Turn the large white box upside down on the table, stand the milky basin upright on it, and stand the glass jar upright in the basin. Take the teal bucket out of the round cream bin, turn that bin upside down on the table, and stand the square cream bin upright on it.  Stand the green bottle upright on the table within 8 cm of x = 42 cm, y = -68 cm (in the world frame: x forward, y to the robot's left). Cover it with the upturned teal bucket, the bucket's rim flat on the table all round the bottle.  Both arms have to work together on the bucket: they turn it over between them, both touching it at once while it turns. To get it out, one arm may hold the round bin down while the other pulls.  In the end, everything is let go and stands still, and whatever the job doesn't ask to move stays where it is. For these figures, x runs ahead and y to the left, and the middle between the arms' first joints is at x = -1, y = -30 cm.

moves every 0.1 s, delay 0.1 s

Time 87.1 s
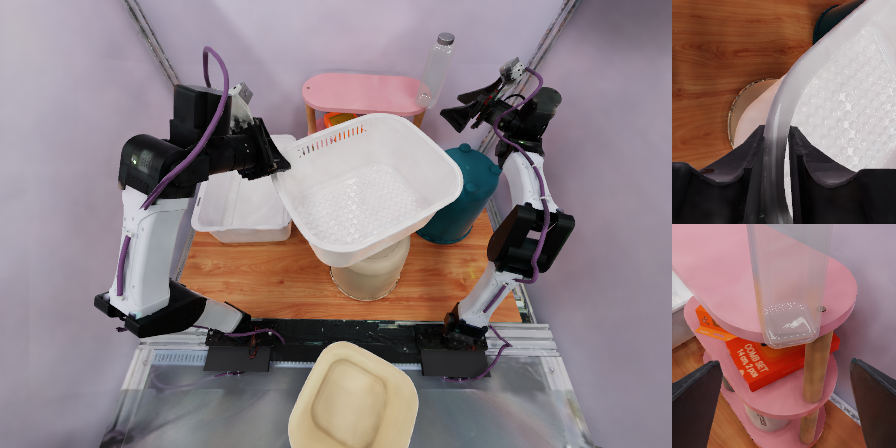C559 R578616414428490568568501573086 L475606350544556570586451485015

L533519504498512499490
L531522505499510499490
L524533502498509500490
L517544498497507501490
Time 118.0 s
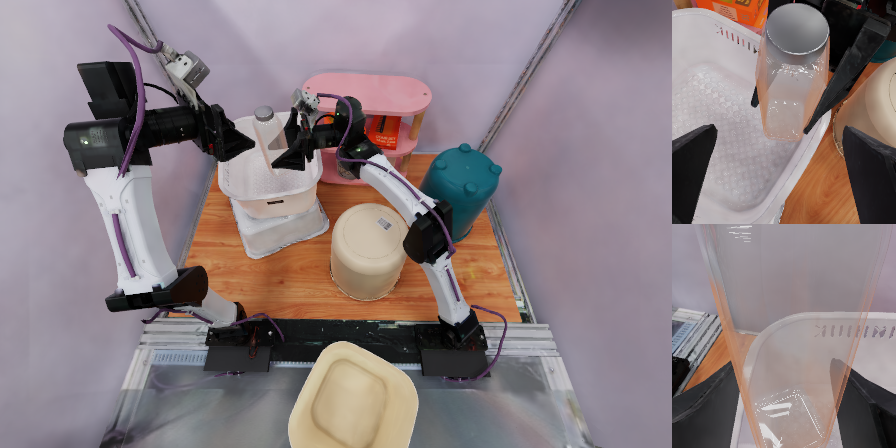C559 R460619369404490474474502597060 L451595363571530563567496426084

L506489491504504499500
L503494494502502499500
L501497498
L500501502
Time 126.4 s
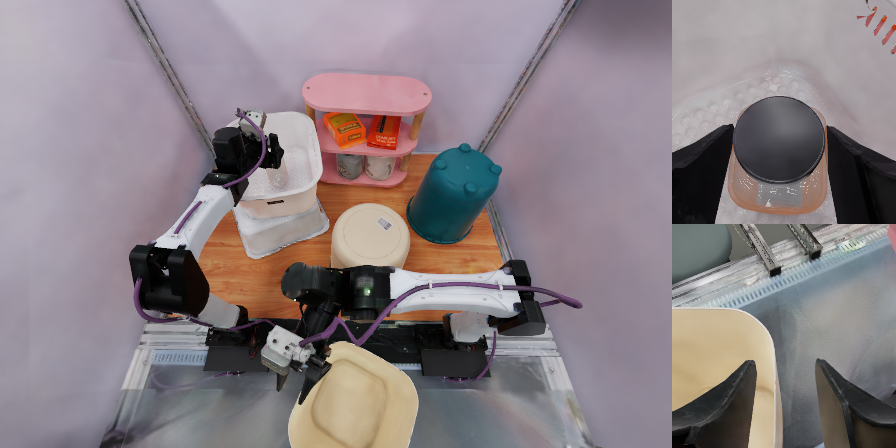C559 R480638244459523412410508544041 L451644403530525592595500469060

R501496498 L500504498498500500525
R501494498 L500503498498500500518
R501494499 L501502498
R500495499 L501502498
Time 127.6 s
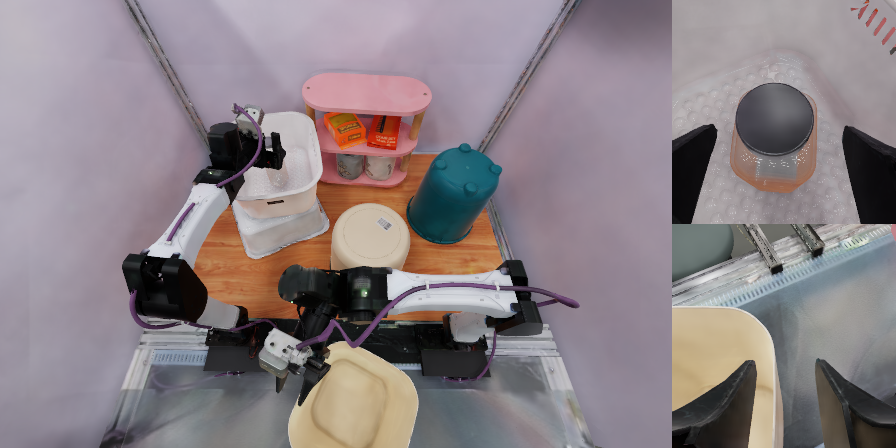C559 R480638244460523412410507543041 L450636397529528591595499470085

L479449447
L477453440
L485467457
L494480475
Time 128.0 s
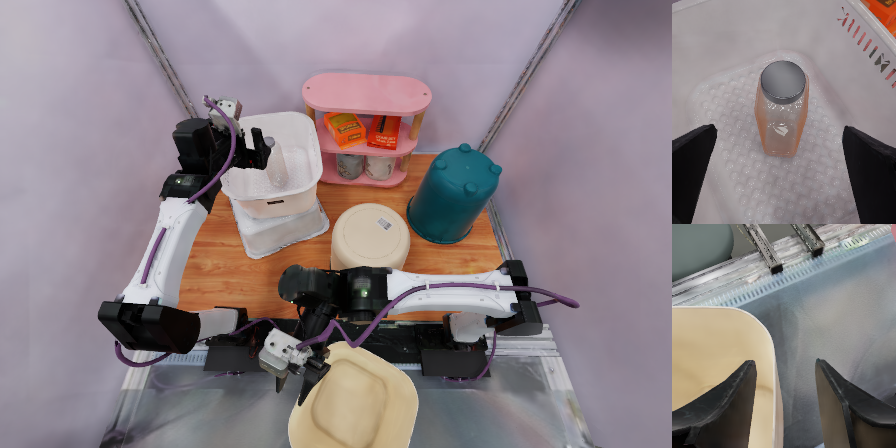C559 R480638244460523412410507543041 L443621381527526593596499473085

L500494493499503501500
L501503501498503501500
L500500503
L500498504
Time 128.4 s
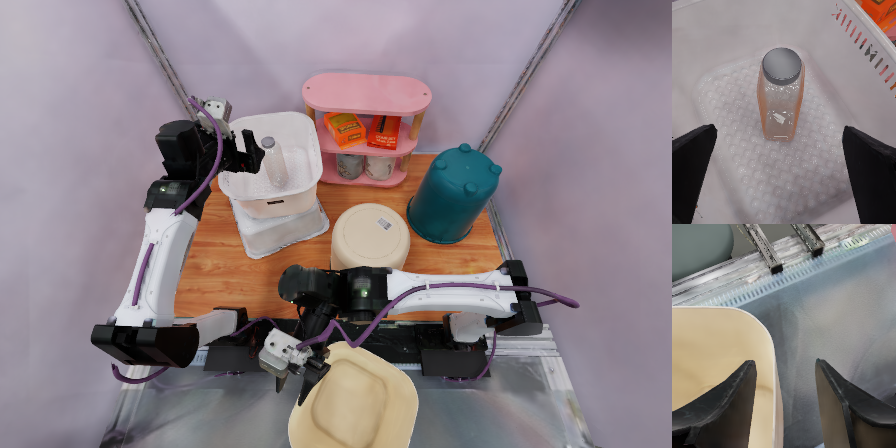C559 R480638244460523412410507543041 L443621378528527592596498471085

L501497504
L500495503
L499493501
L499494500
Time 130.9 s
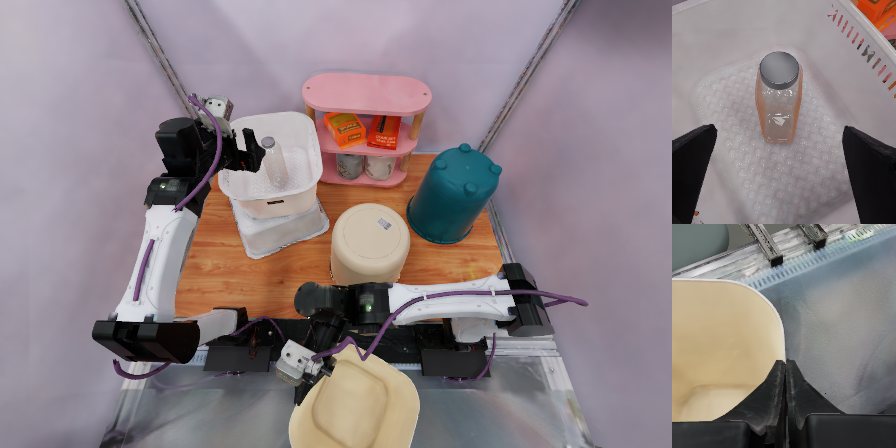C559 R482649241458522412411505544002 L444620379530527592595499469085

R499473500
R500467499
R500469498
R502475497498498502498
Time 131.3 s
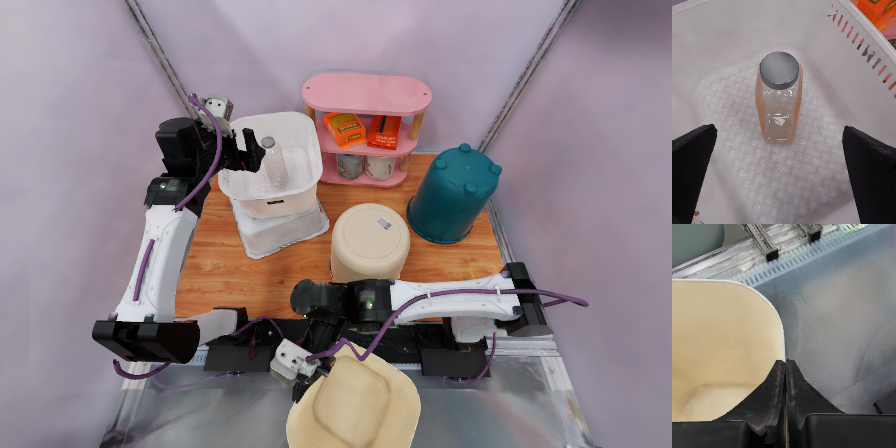C559 R482645242456525414412506547002 L444620379530527592595499469085

R502482497497498501498
R502484497497498501498
R502484496497497501498
R502484496497497501498
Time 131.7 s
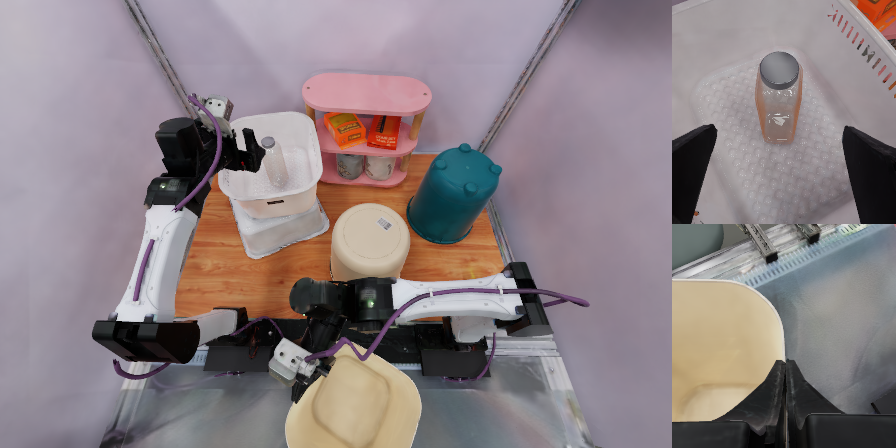C559 R482645242456526414412506547002 L444620379530527592595499469085

R502484497497498502498
R502486497497498502498
R503491497498498501498
R503492497498498501498
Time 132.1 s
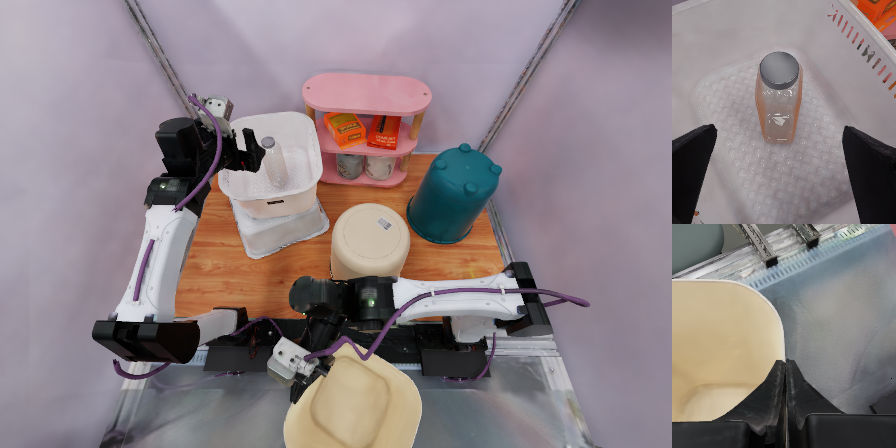C559 R482642242456524414412507547002 L444620379530527592595499469085

R502493498
R501496499
R501498499
hold
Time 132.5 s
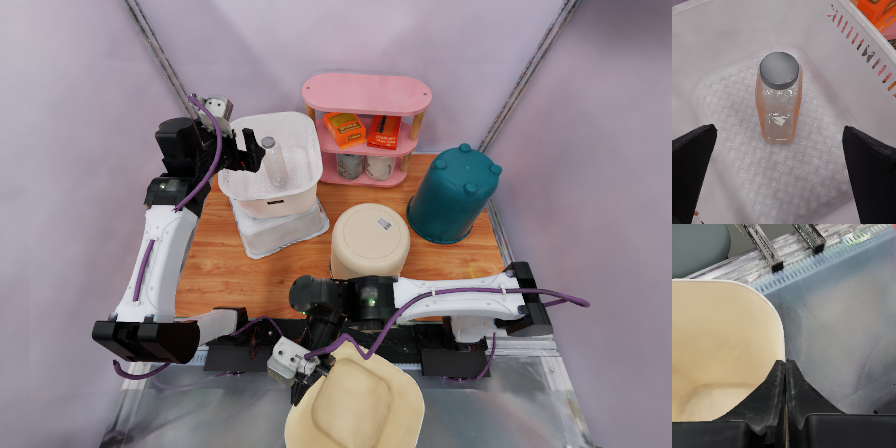C559 R482641241457523413411507545002 L444620379530526592595499469085

hold
hold
hold
hold
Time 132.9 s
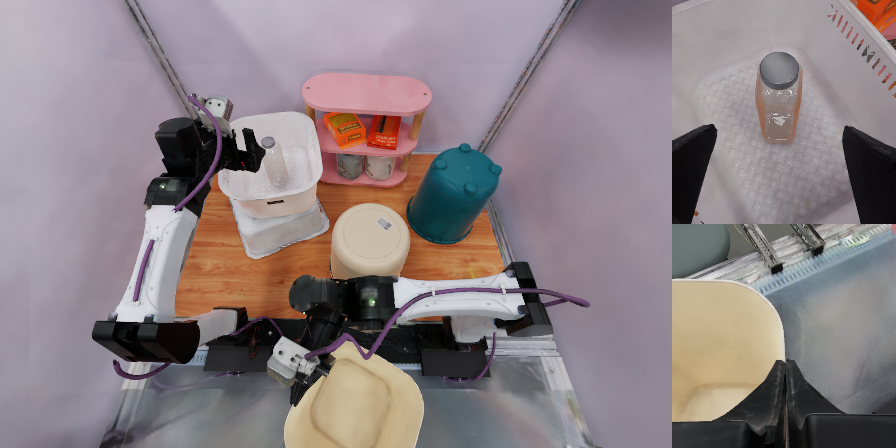C559 R482641241457523413411506545002 L444620379530526592595499469085

hold
R506486508500505496498
R511471515500510491498
R515451531500515492498
R517438545500519494498
R519439559500523495498
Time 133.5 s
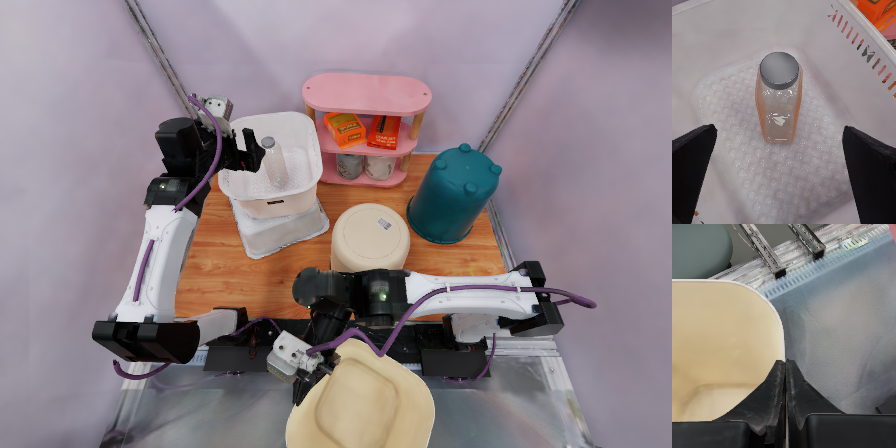C559 R485627245452522415414508551002 L444620379530526592595499469085

R519448564500525493498
R520459566499528490498
R521465567498530488498
R523468570498534488498
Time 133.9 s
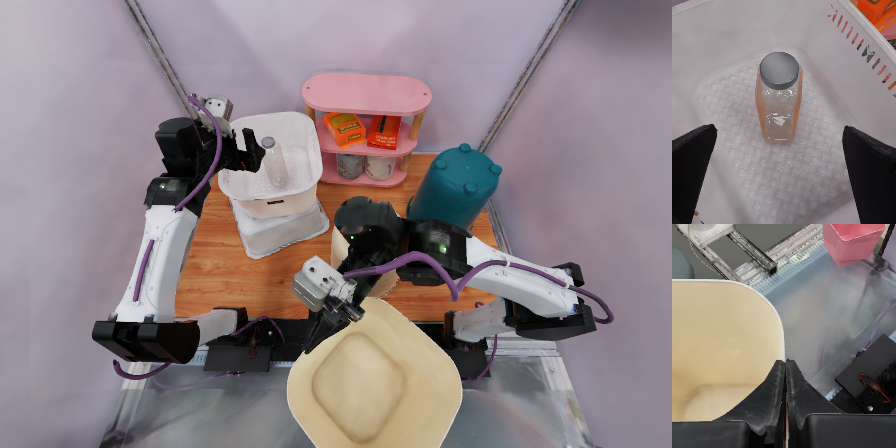C559 R491605265432520430429506571002 L444620379530526592595499469085

R526468572499537489498
R528471574499541491498
R527476577499545491498
R525485580497547491498
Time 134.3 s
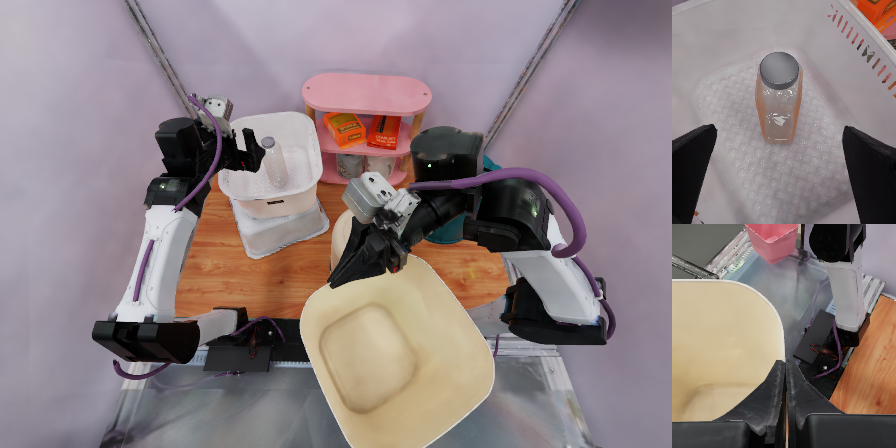C559 R502587284411519459459502591002 L444620379530526592595499469085

R524489582497549492498
R525494583496549494498
R527496584496550496498
R531499587497550498498
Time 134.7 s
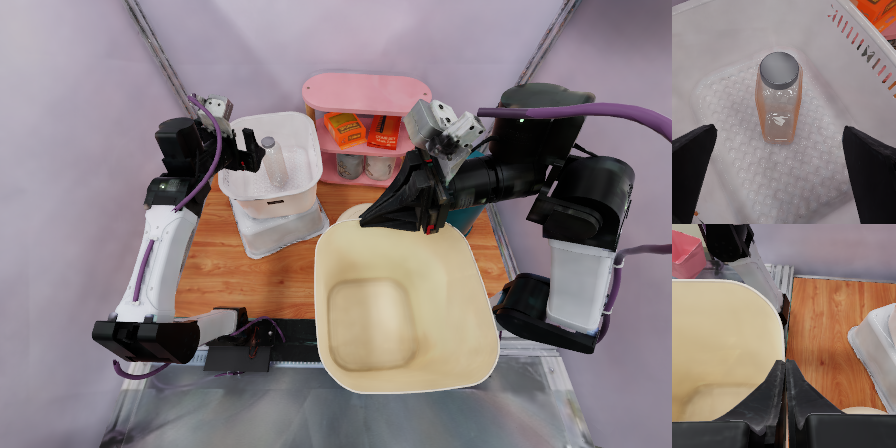C559 R512578303402518501501502600002 L444620379530526592595499469085

R535498589498551500498
R538500592498550501498
R543499592499549501498
R542498588501545502498
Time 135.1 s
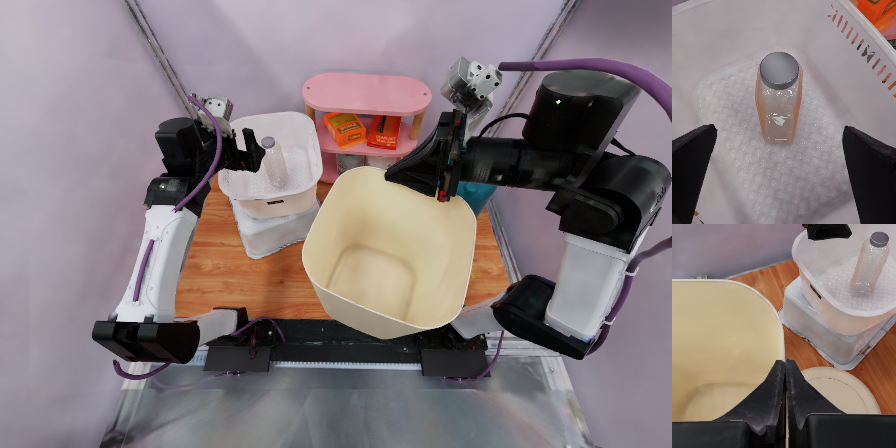C559 R523579324412520542544506589002 L444620379530526592595499469085

R539497585502541501498
R531497577503534501498
R526498571503530500498
R521497563504525500498
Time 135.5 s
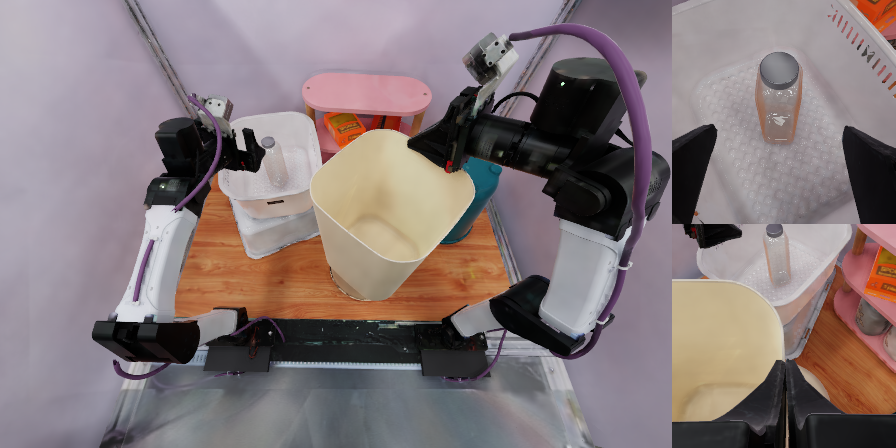C559 R533580341429522567570506571002 L444620379530526592595499469085

R520493555505522501498
R518486549508519502498
R517480544510518504498
R512483538511515504498
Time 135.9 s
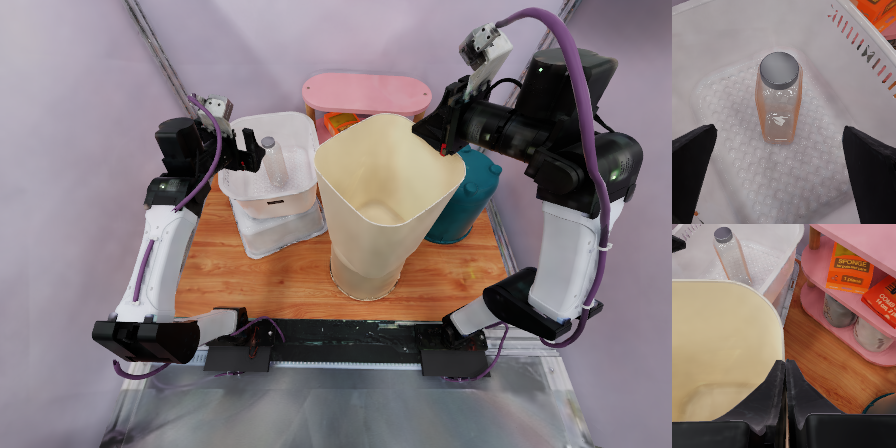C559 R536581351439523576579505561002 L444620379530526592595499469085

R509488534510513504498
R509507527506511502498
R511517518503510500498
R511508513505509501498
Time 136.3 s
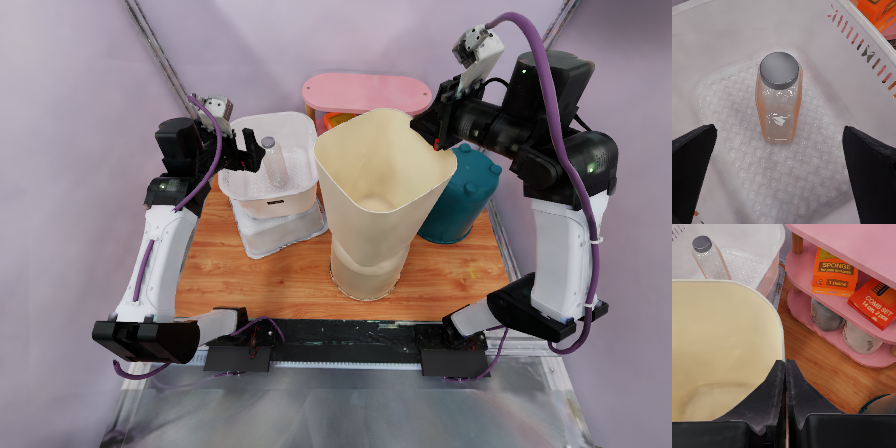C559 R536588356443526578582506557002 L444620379530526592595499469085

R510492512508508502498
R508491517506507501498
R506492521506507501498
R505493521505507501533
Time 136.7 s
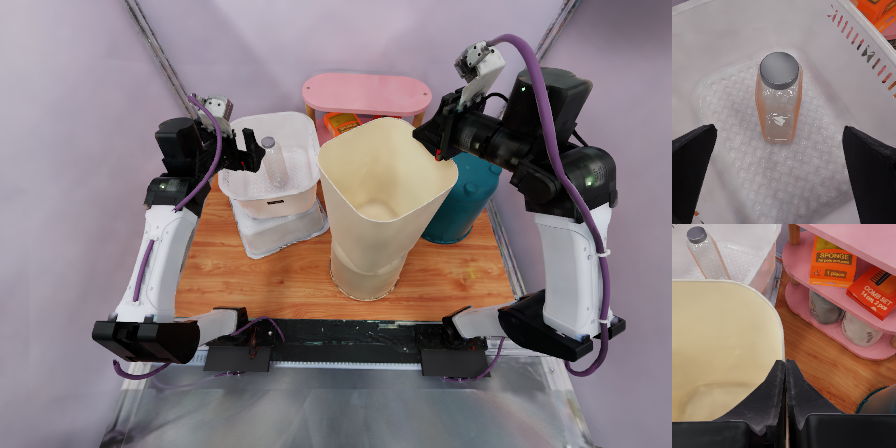C559 R538588353444523579582506557002 L444620379530526592595499469085

R505493521505507501533
R505494519505506500528
R505504515501505497500
R504510511498503496500
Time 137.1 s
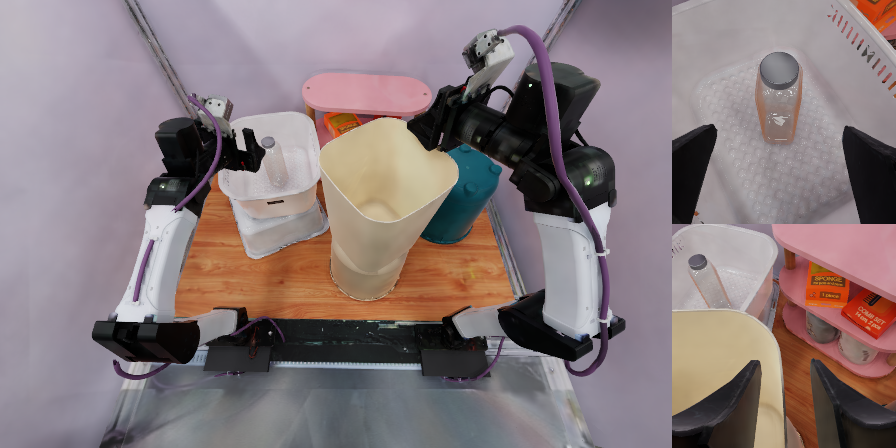C559 R538582357446515583584506554034 L444620379530526592595499469085

R503513507497502496500
R502511503497500496500
R502496498501500499500
R501482497505499501500
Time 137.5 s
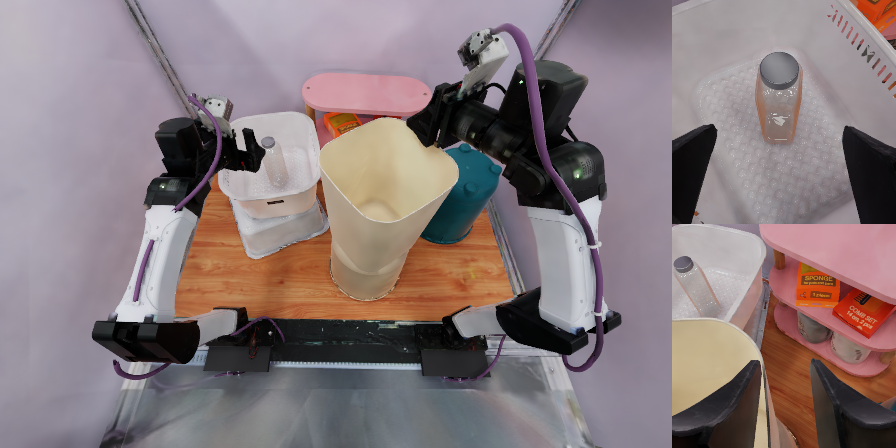C559 R539584359448517584585505552034 L444620379530526592595499469085

R500470496508499504500
R500462496510499505500
R500471496508499504500
R500482497505499503500
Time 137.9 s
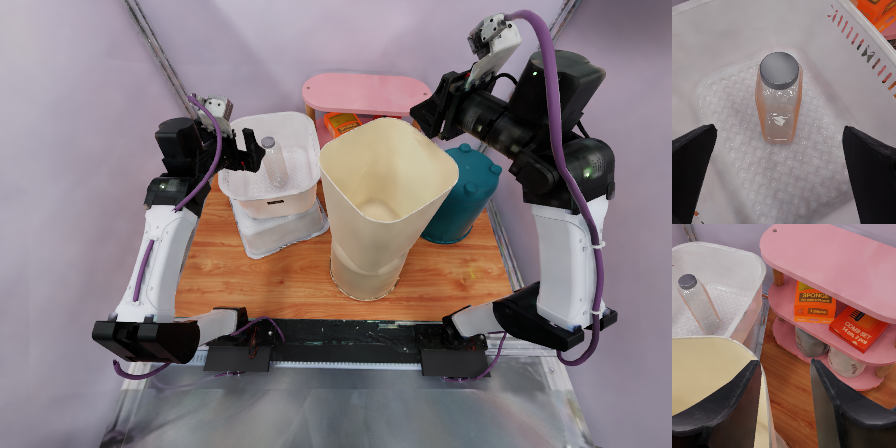C559 R539576359448508585585504552034 L444620379530526592595499469085

R512490500504499501500
R524488503505499501500
R532485505506498500500
R531482501508495500500
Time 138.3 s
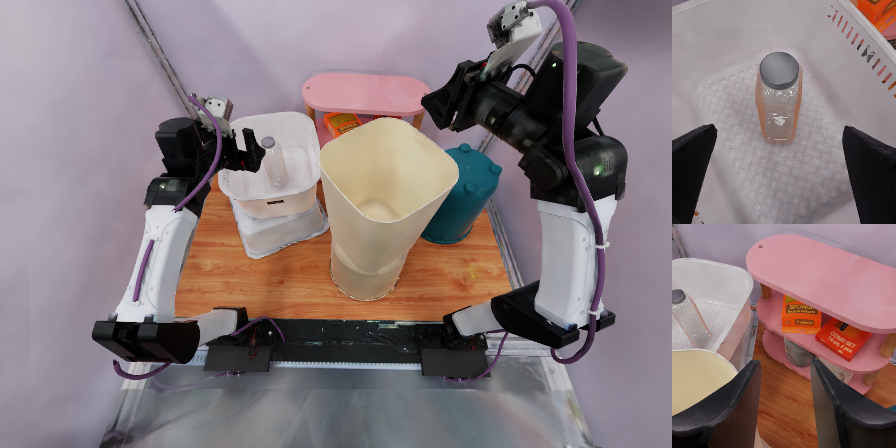C559 R548574363453506588588503547034 L444620379530526592595499469085

R514484495507492500500
R499487492506491500500
R489490489504491500500
R488492490503492500500
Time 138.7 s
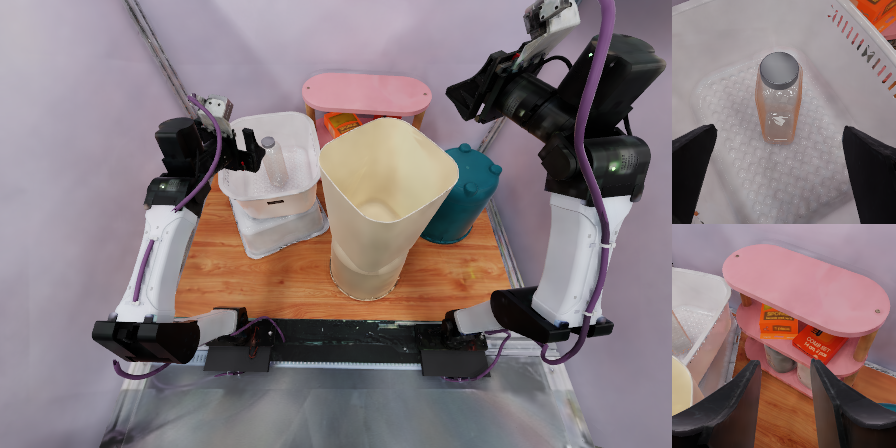C559 R554572364452503588588502548034 L444620379530526592595499469085

R491493491503494500500
R492493491503495500500
R494493492503496500500
R495494493502497500500
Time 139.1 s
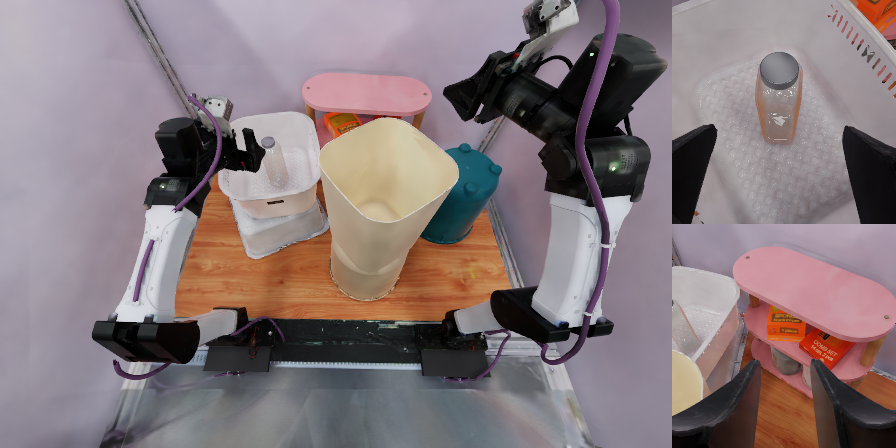C559 R552571364449502586586501551034 L444620379530526592595499469085

R497495494
R498496495
R500499497
hold
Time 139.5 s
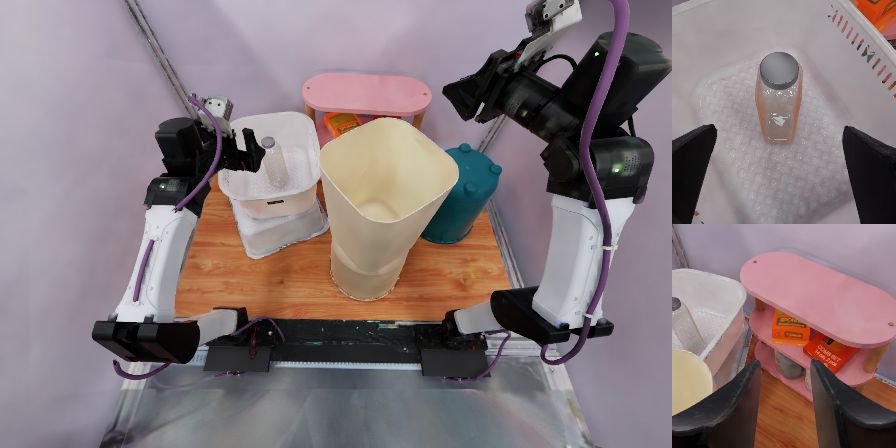C559 R551570362447500585585501553034 L444620379530526592595499469085

hold
R500502501
R500502501
R500502501
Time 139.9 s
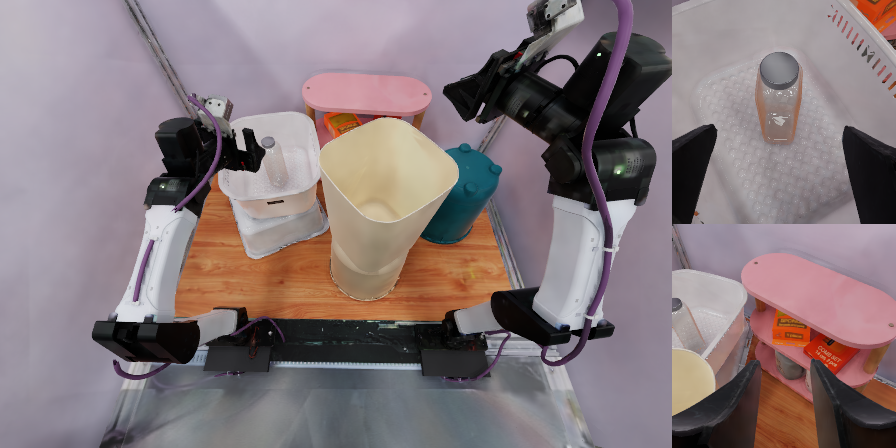C559 R551570362447500585585500553034 L444620379530526592595499469085

R501502502
R501502501
R501502501
R501502501
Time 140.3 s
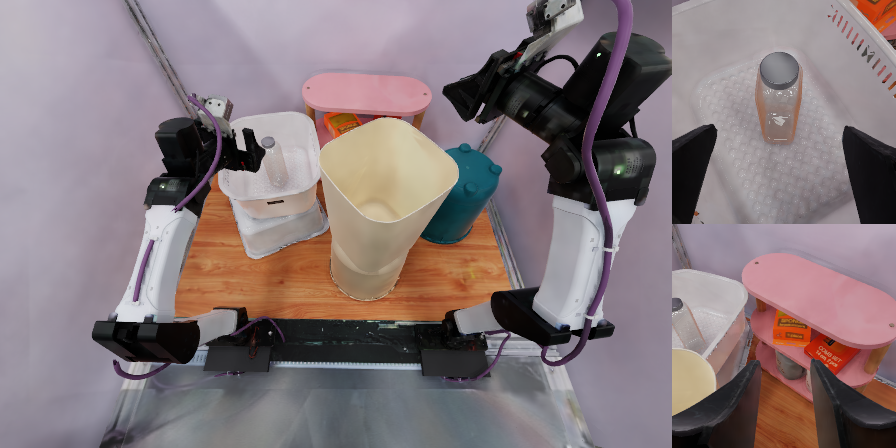C559 R551570362447500585585500553034 L444620379530526592595499469085

R501502501
R501502501
R500502501
R500502501
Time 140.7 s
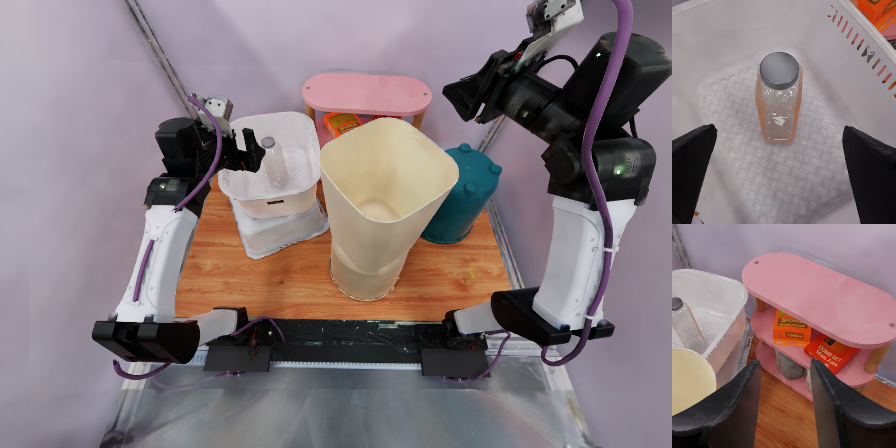C559 R551570362447500585585501553034 L444620379530526592595499469085

R500502501
hold
hold
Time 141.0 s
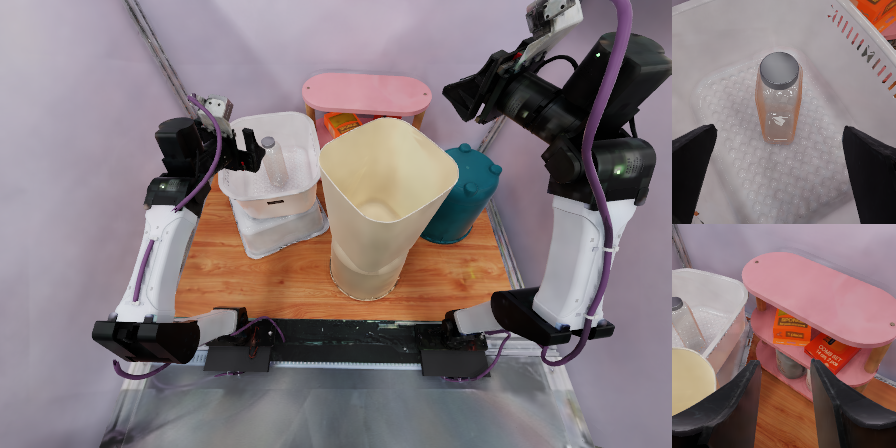C559 R551570362447500585585501553034 L444620379530526592595499469085

done
